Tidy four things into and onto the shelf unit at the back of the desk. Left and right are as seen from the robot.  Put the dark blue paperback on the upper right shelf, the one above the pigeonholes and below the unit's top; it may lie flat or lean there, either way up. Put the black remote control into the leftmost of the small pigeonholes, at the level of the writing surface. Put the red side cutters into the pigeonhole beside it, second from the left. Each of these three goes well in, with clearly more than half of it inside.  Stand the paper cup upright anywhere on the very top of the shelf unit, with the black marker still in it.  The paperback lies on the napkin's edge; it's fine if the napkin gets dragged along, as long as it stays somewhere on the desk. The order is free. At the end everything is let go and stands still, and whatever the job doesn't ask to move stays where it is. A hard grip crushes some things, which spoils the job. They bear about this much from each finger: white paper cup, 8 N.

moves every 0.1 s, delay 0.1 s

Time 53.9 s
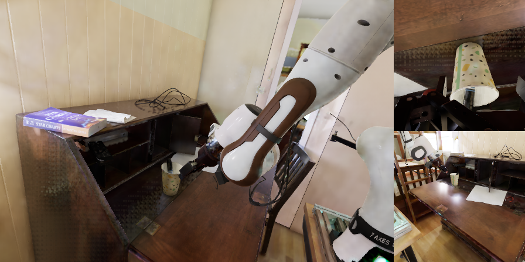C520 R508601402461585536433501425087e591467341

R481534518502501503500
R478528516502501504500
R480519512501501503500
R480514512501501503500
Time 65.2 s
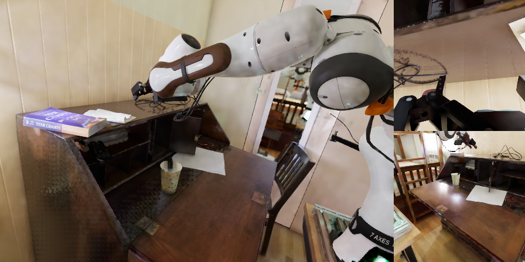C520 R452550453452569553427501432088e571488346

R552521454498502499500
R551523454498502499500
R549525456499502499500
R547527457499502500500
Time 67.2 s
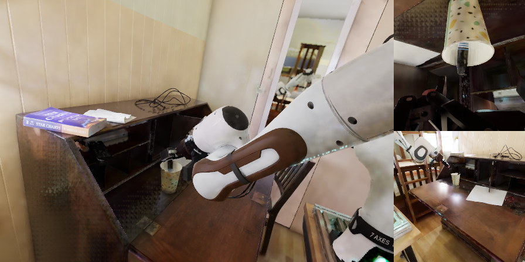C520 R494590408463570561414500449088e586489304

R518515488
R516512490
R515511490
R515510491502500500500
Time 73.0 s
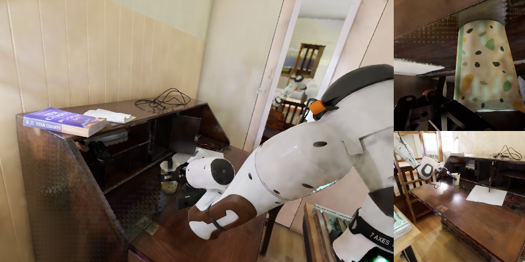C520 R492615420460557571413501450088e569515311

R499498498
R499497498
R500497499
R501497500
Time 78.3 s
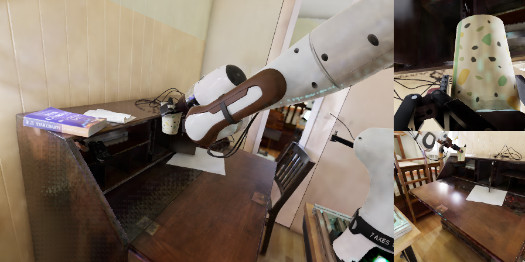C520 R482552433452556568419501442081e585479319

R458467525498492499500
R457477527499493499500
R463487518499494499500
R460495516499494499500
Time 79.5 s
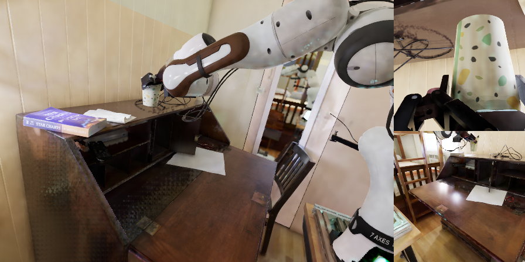C520 R455536456442557559428498431081e577480348

R455523523501496497500
R452524524501496497500
R459525520501497497500
R462529518501497497500
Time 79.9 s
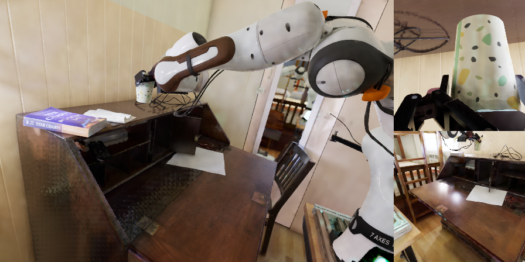C520 R447536464440556557430498429081e572487356

R464533514501497497500
R468534510500497497500
R474538506500498497500
R480540502
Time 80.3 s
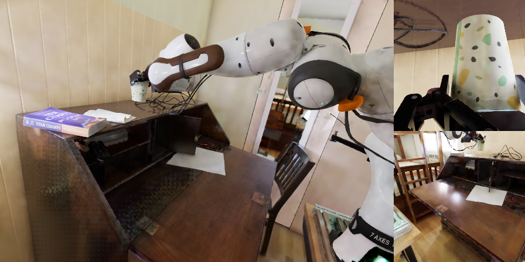C520 R440537470439556557432499427081e569494363

R484541499
R486538496
R489536495
R490535495
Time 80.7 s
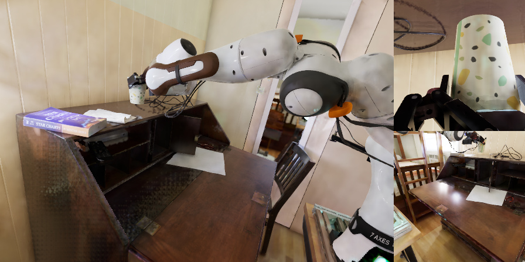C520 R438541471439556557432501426081e567499365

R491536495
R492537495
R492537495
R492534495
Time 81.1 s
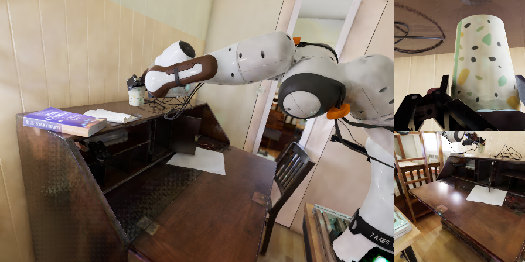C520 R437543471440556556432501426081e566500366

R492531495
R492528495
R492527495
R493524496
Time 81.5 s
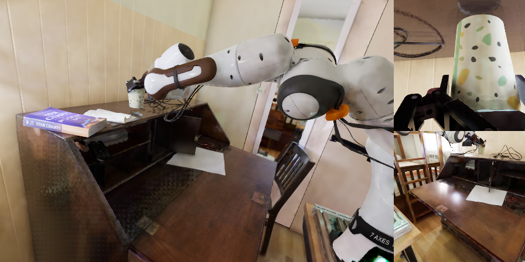C520 R437546470440557556433501426081e566501366

R495517498
R497508500
R500503501
hold
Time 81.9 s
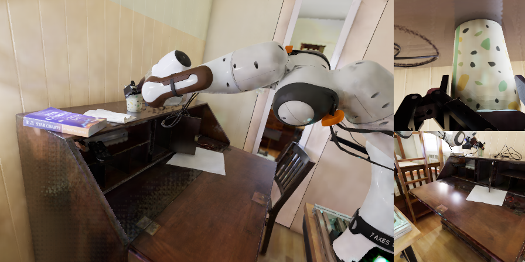C520 R435552470440557556432501426081e565505366

R502497500
R501496499
R501498498
R502498498
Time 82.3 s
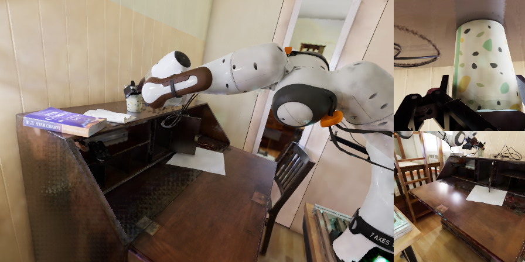C520 R435552470440557556432501427081e565505367

R502499499
R502499499
R502499499
R502499499
R502500499499500500506
R503500499499500500506
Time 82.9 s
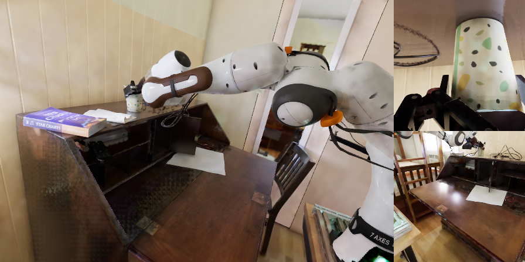C520 R435551470440557556432501426082e565505367

R503501499499500500505
R503502499
R502502499
R502502499
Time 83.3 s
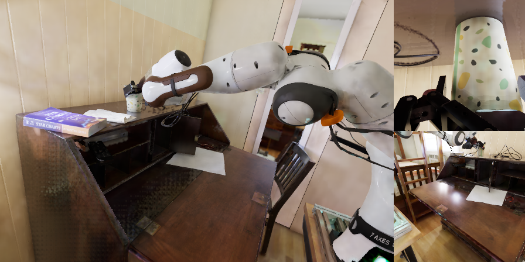C520 R435551470440557556432500427087e565504367

hold
hold
hold
hold
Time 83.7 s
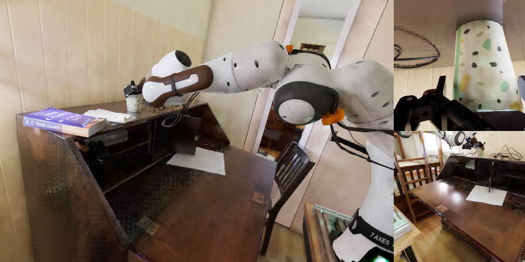C520 R435552470440558556432500427087e565504367

R502504498
R504508495
R510509490
R515508486
R524504477
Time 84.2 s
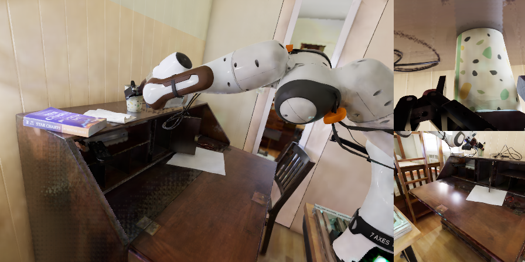C520 R437554469440558555432500427087e565503366

R532501470
R528499475
R532497474499499499500
R536496475498498498500
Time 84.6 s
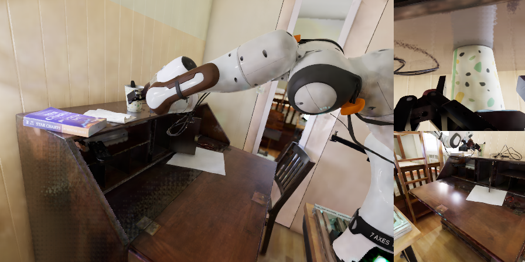C520 R442555462440557555433501426087e568495360

R542495474496496495500
R547494472494493493500
R550493470493491492500
R540493478494493494500
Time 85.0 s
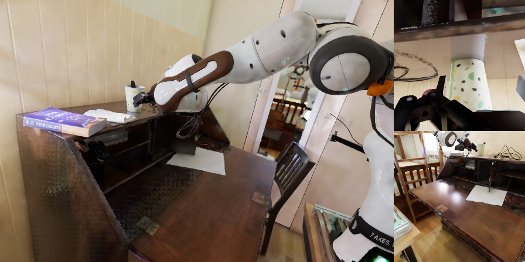C520 R450555454440562550437502422087e574484358

R536497475494494494487
R533501472494495493487
R532506467494495492490
R525505476495497493500
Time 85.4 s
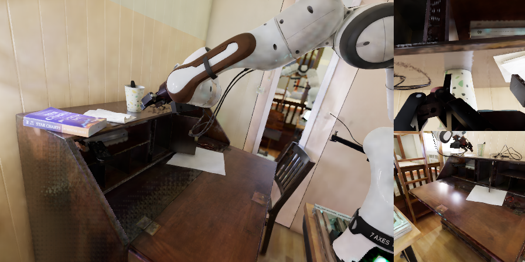C520 R459555443440569541444500417074e583474356

R518507477497500495500
R511509477498502496500
R505513474498504496500
R503510482498505497500
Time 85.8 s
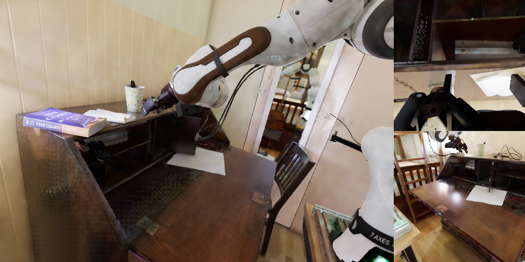C520 R462558431442574535448500415074e587470352

R499510483499506498500
R497511484500507498500
R494513481500508498500
R493510490501507499500
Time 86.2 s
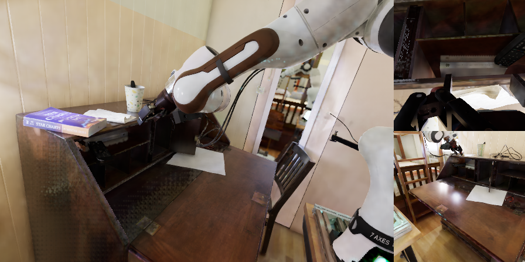C520 R462563419445577533448499415074e587469346

R490510488501508499500
R488510488502508499500
R487511483502509498500
R487506490502508499500
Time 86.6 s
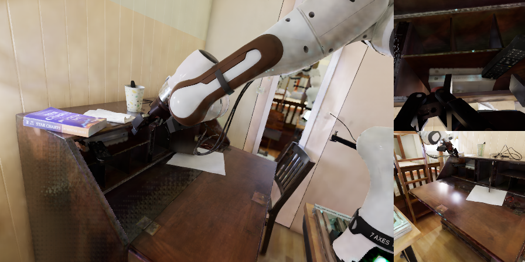C520 R461569408448580532446498416074e586471340

R483506489502509500500
R479505488502510500500
R475506485502511499500
R475502491503510500500
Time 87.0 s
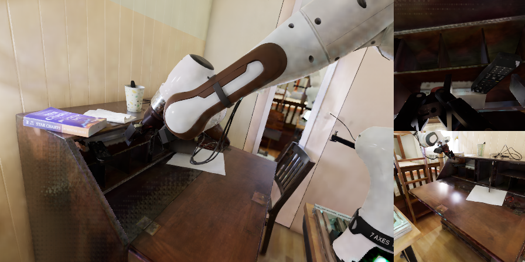C520 R460574398453582531442498418074e584474333

R471502490503511500500
R471501492503512500500
R470500493503512500500
R470498495504511501500
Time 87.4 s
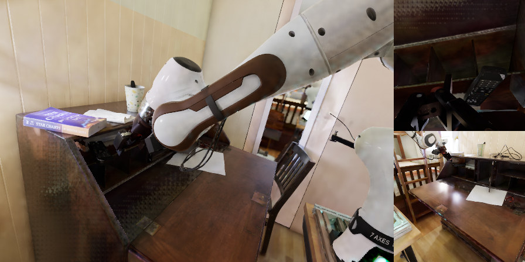C520 R457579390458585532437498422074e581480326

R472496498504509501500
R474495501504508502500
R476494503504508502500
R478492504504508502500
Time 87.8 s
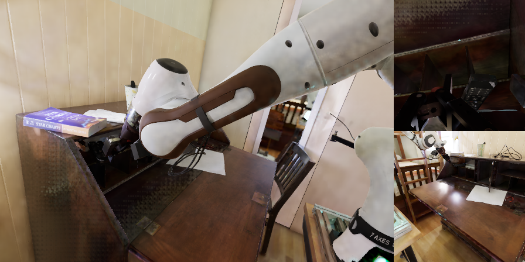C520 R453582385462586533433499426074e579485322

R479491504504507502500
R479491504504507502500
R479491503504506502500
R480491503505506502500
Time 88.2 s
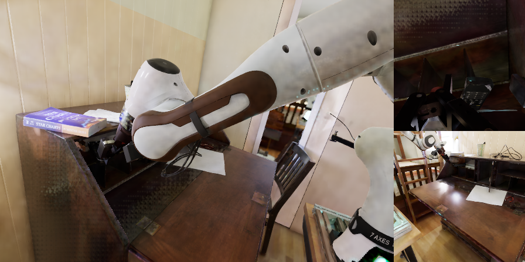C520 R452584383464587534430499428074e577487321

R481490505505505503500
R483489508505505503500
R484489509505504503500
R485488510505504503500
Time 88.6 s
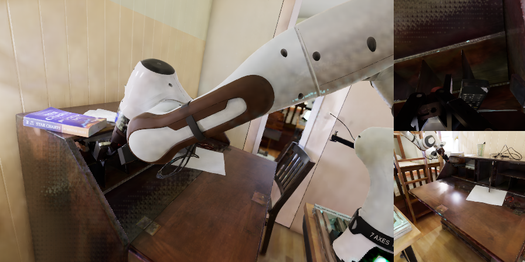C520 R450584382465587534429500429074e576489320

R485487509505504503500
R486487509505504503500
R487490507504503503500
R491495504503502502500
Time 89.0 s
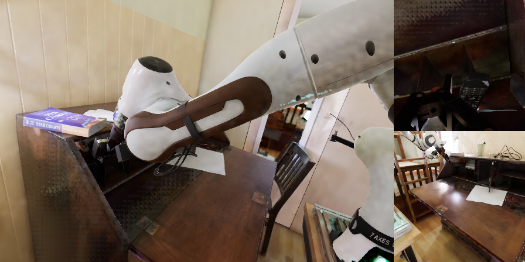C520 R448582383465586537427500431074e576491319

R495499502
hold
hold
hold
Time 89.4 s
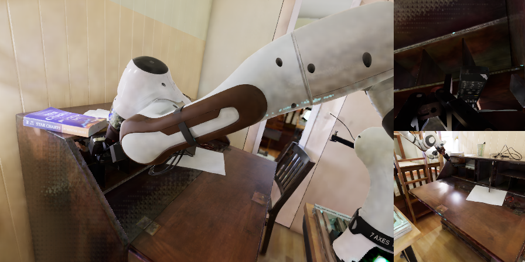C520 R446582384464584540426501432074e575493318

R502498500
R502499499
R502499498
R502500498
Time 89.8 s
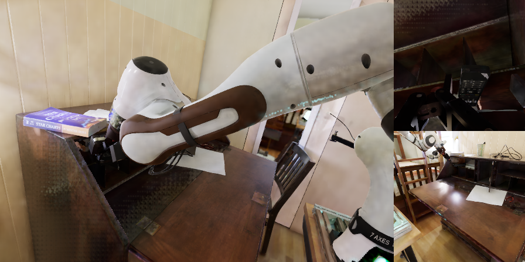C520 R446581385464584540426501432074e574493318

R502500498
R502499498
R502499498
R496505504500498501500
R491511509501497502500
R484519516502496503500
R478524521503496505500
R476524523504496505500
R475523521504496504500
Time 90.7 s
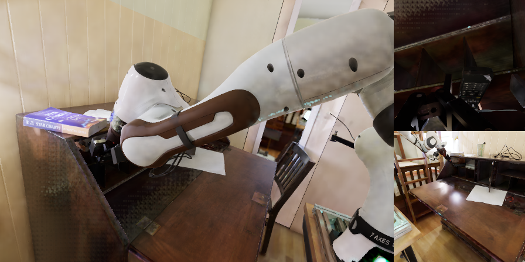C520 R445585387463584540427500432074e573495320

R476521517503496504500
R477518513502496503500
R480515510502497503500
R482513509502497503500
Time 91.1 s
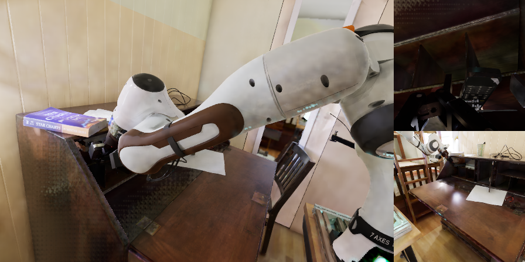C520 R441589392461582541428501431074e569499323

R483513508502497503500
R484514507501497503500
R485514508501497502500
R485514509501497502500
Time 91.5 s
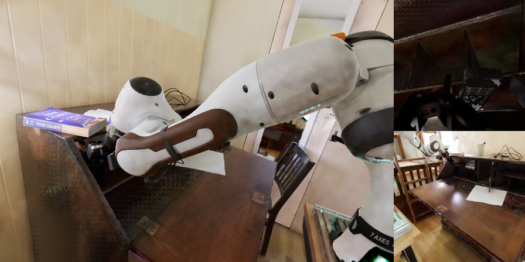C520 R439591393460582542428501430074e568502324

R486512508501497502500
R488510507501498502500
R489509505501498502500
R490509504501498502500
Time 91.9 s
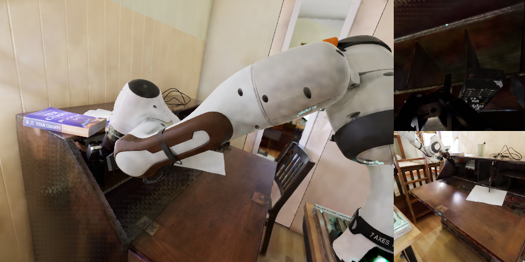C520 R438592394460581542428501430074e567503325

R491508503500498502500
R491508504
R492507504
R494506504
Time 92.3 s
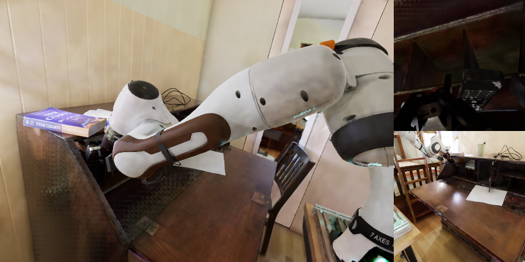C520 R437593394459581542429500430074e566505326

R496503502
hold
R500498498
R501498497
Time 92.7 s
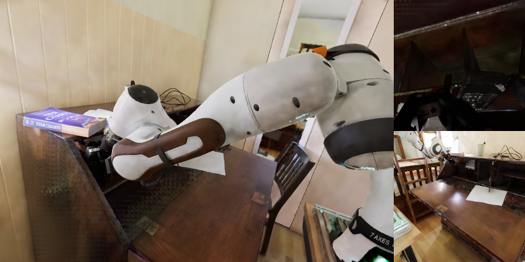C520 R436595396458580542430500429074e565507327

R502498498
R503499499
R503499499
R503499499
R503499499
R503499499
R503499499
R503499499500500500460
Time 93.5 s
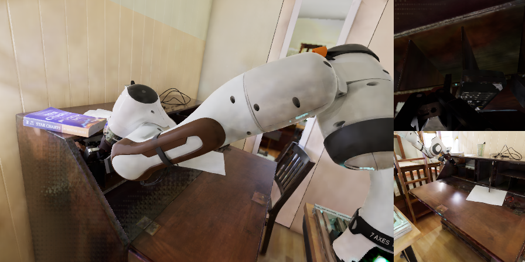C520 R435594395457580542430500429074e565507327

R503499499500500500460
R503499499500500500460
R503499499500500500460
R502499500500500500460
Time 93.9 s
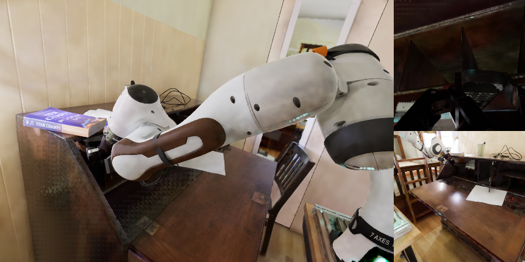C520 R435594395458580542430500429052e565507327

R502499500500500500460
R501499500500500500460
hold
hold
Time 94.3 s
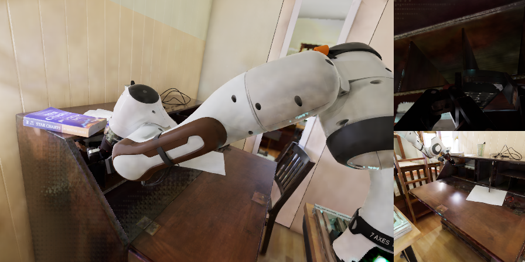C520 R436594395458581541430500429052e566506326

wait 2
R510495495500497500490
R521491489500493500490
R534492482499489499490
R544494476498486498490
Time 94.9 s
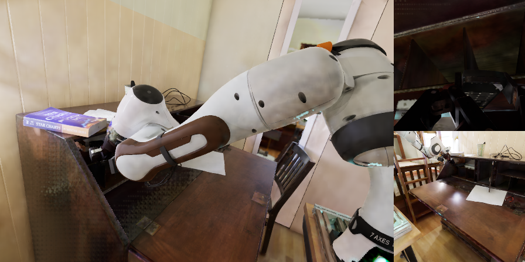C520 R438593394456580541432500426052e567503326

R550495474497484498490
R542496479497488498490
R543496480497486498490
R543496481497484498490
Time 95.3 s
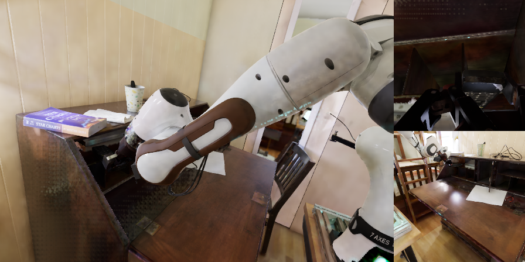C520 R449593388452581534444501417052e573491327

R541497483497484498490
R540505487497483498490
R538512490497482498490
R531513495498485498490
